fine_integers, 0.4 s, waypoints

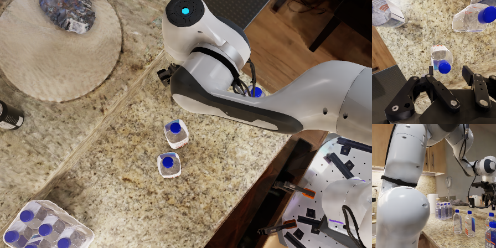R 600 -19 214, -1 2 -100, 50 87 1, 60. Camera 425 246 1150, 11 -17 -98, -85 -53 0
59993,-1863,21442,-8052,-30201,-188,5976

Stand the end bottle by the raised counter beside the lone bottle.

60720,-2539,21712,-8107,-30318,0,6003
